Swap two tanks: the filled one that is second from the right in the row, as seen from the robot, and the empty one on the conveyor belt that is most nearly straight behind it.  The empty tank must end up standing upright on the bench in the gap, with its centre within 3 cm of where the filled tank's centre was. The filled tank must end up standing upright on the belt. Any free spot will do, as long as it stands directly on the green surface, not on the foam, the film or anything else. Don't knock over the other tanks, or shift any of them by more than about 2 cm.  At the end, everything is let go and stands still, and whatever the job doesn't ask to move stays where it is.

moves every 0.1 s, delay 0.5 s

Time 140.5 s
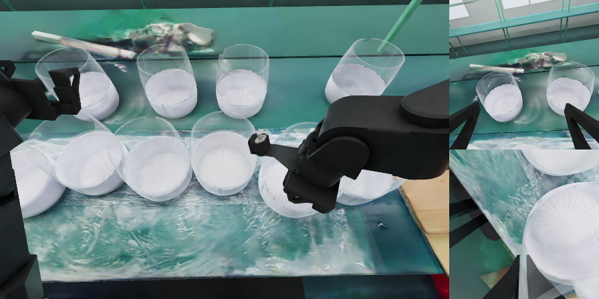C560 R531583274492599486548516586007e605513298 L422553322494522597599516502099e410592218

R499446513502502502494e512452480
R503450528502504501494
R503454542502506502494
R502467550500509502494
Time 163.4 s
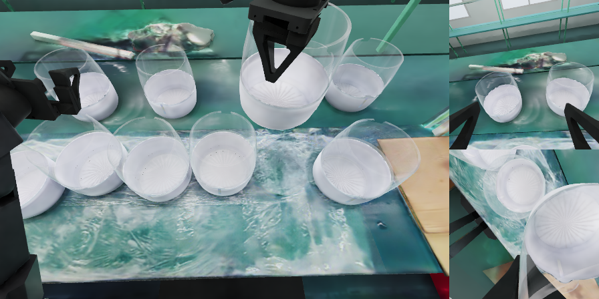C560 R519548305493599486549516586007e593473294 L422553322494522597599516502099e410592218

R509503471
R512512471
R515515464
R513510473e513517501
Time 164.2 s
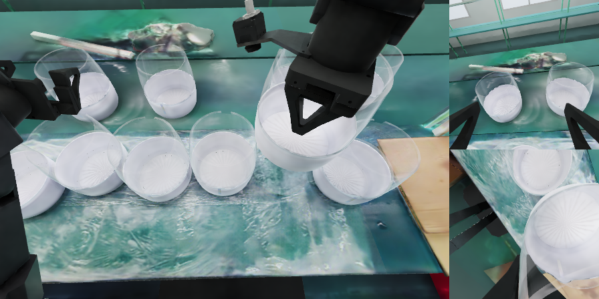C560 R525551284492599487549515586007e601477292 L422553322494522597599516502099e410592218

R505523491e499520507
R503528498e498525509
R503536495
R504525496
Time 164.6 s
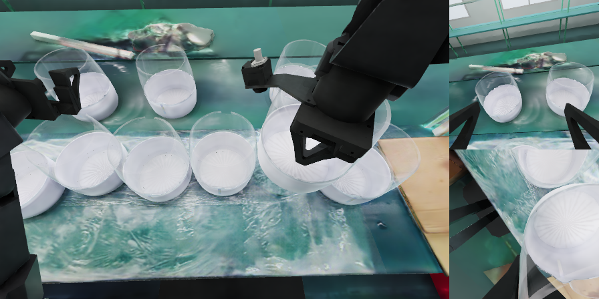C560 R527561279491599487549516586007e602486295 L422553322494522597599516502099e410592218

R502523500
R500527504
R502526501
R503523498
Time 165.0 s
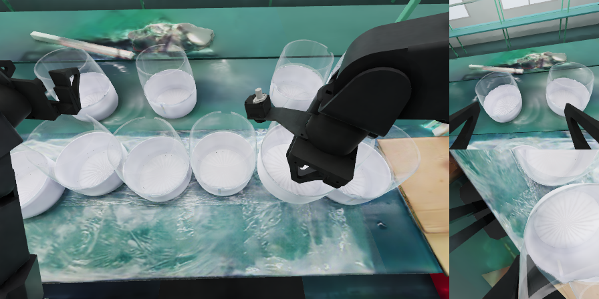C560 R529573276491599486548517586007e601495298 L422553322494522597599516502099e410592218

R501518502
R500517503e502519501
R501511501e504517499
R501508499
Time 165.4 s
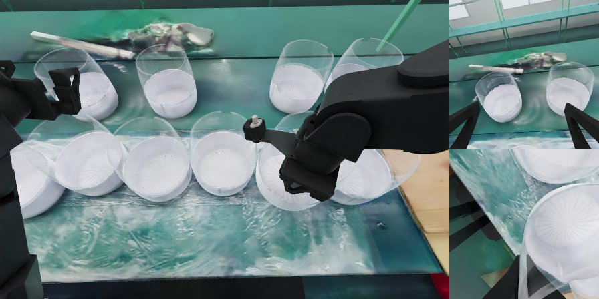C560 R529584275492598484549517586007e599503301 L422553322494522597599516502099e410592218

R501505504
R502506505
R503506503e506510497
R502504501e507511496
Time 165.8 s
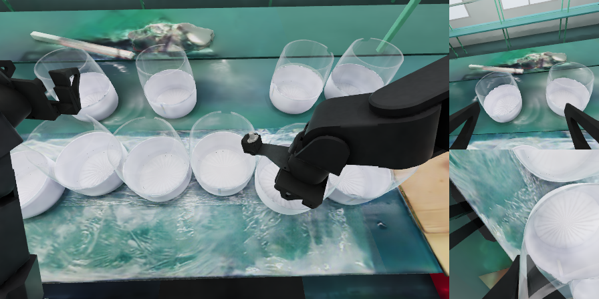C560 R529591275492598484548518586007e598509303 L422553322494522597599516502099e410592218

R501504501
R501503504
R502504505
R503503504
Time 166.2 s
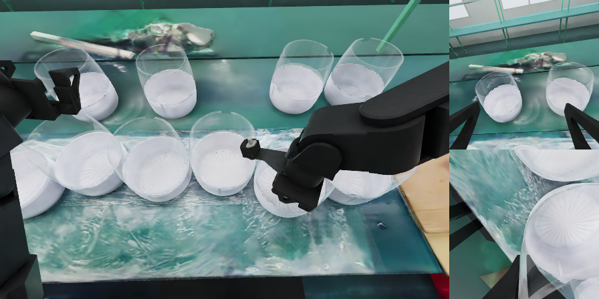C560 R529594276493599486547516587007e598513303 L422553322494522597599516502099e410592218

R503502504e507505496
R503502503e506504497
R503502503499503500494
R504502503
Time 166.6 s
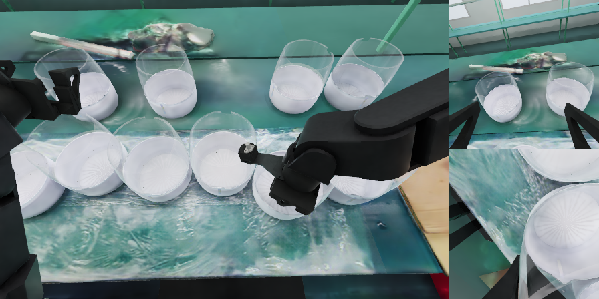C560 R528595275492599485547517587007e598517303 L422553322494522597599516502099e410592218

R504502505500503500494
R504502504500503500494
R504502504500503499494
R504502504500503499522
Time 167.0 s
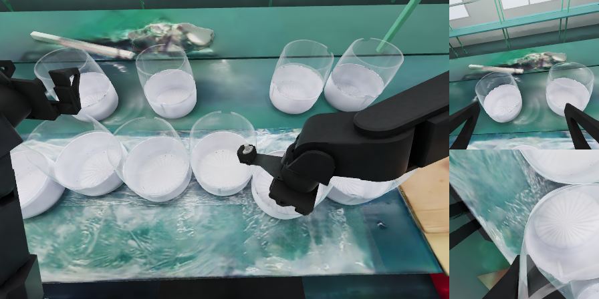C560 R528595275492599485546517587007e598518302 L422553322494522597599516502099e410592218

R504502504500503499522
R504501503500503499518
R504499502
R503499502
R503499502
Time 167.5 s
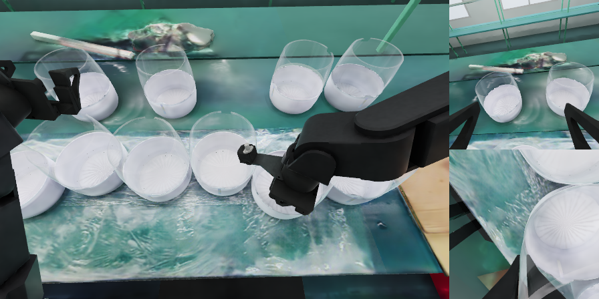C560 R527595275491599485546517587010e598518302 L422553322494522597599516502099e410592218

R502499501
R503476504500500500522
R504453506500500500523
R502436513503499502513
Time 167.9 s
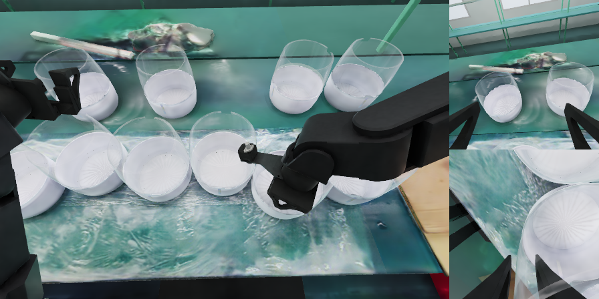C560 R528596276492599486548517586028e599518302 L422553322494522597599516502099e410592218

R502436509502498503500
R502439508502499502500e520464482
R503439509503499502500
R499462505503498502500
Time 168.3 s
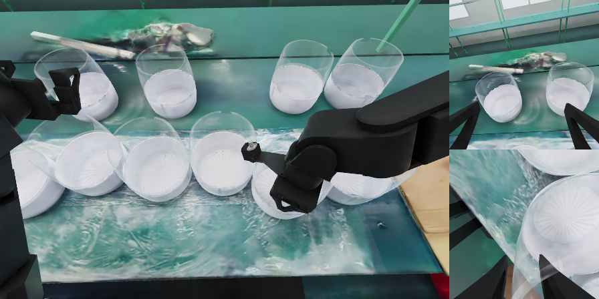C560 R530589277494598484550517585048e602513300 L422553322494522597599516502099e410592218

R499485503503499502500
R500499497
R500501497
R501501497
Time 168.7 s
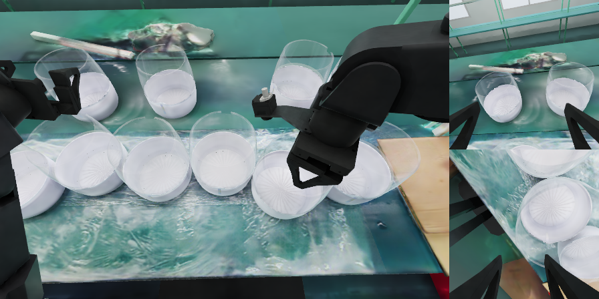C560 R532565280493598483549518585049e608499295 L422553322494522597599516502099e410592218

R500500497
R500500497e499496500
R500500498
R501500498
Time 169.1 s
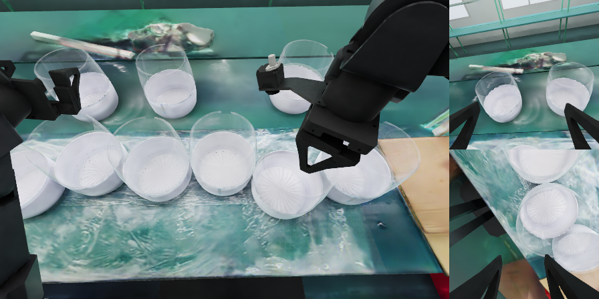C560 R531561282491599486549516586049e610495293 L422553322494522597599516502099e410592218

hold
hold
hold
hold
hold
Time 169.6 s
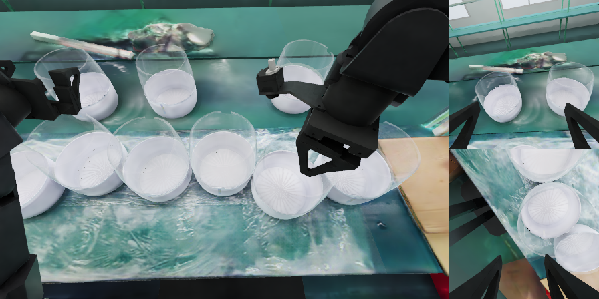C560 R531562281491599485548517586049e610495293 L422553322494522597599516502099e410592218

hold
hold
hold
hold
hold
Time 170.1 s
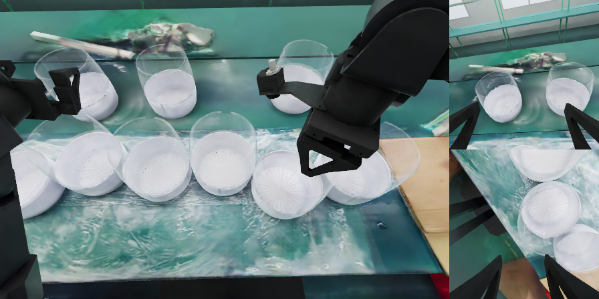C560 R532562281492599485548517586049e610495293 L422553322494522597599516502099e410592218

hold
hold
hold
hold
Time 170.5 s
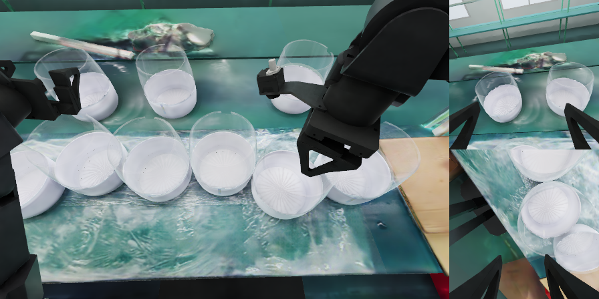C560 R532562281492599485548517586049e610495293 L422553322494522597599516502099e410592218

done
